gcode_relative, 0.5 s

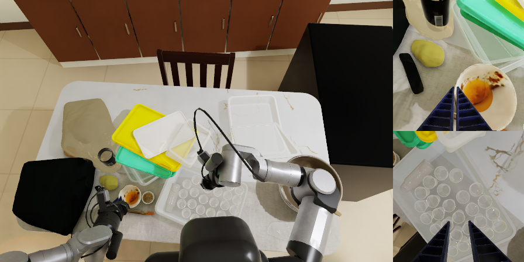R 344 -52 181, 12 22 -97, 54 -83 -12, 31. L 329 347 78, 73 0 -68, 15 -98 15, 6. Camera 72 7 1215, 44 -1 -90, -6 -100 -2

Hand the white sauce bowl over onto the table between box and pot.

T1 G91 G1 X-0.2 Y-17.6 Z0.3 A2.0 B-0.5 C-2.7 S30.0
T2 G91 G1 X7.9 Y-120.6 Z37.5 A-0.1 B-0.1 C-18.2 S0.0
